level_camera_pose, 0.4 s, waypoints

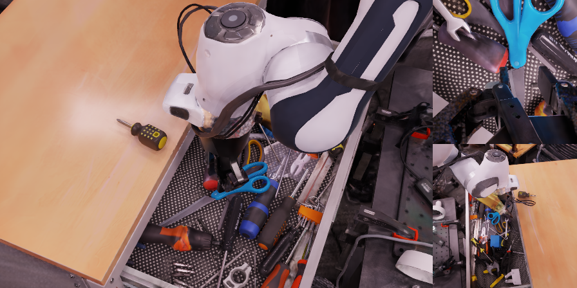R 4 764 450, -6 100 -3, 43 0 -90, 31. Camera 713, 0 83 56, 100 0 0
R501691362494600497543500410031

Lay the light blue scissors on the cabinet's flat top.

R494703359487599494542500409030
